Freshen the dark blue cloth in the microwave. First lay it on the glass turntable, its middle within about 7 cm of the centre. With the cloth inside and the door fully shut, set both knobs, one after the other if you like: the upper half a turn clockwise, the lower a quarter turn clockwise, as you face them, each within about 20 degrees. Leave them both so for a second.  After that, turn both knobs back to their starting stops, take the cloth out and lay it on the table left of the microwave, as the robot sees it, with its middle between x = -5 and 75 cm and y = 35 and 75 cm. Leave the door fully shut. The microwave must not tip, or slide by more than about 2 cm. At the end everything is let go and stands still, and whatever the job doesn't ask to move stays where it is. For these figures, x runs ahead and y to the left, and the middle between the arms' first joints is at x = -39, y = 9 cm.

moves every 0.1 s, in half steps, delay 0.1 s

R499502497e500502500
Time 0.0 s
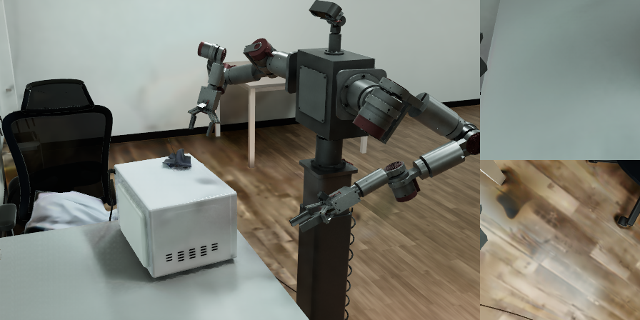C521 R461687817472595487417483553082e481644875 L543689603413540470481529594083e680635641

R491504490496504500500e503504499
R485510482493510502500e505510498
R481516476492512504500e506512496
R476522468490514505500e508518495
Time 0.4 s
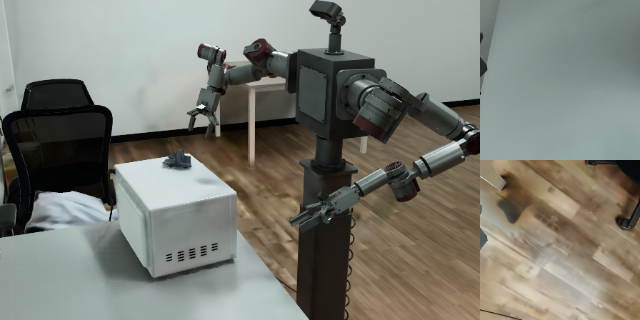C521 R459690814470594486420483557082e482646875 L543689603413540470481529594083e680635641

R469528463488518504500e513522494
R466534460487520506500e517526495
R461538460486522508500e521530495
R459542461486522510500e527534497
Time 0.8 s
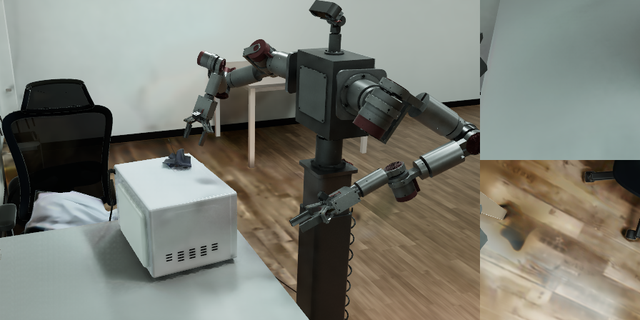C521 R452697806463591482429485569082e486652874 L543689603413540470481529594083e680635641

R457546461483522511500e533536497
R456546464484522513500e537536499
R456546469486522514500e537536497
R462544469486518516500e543538499
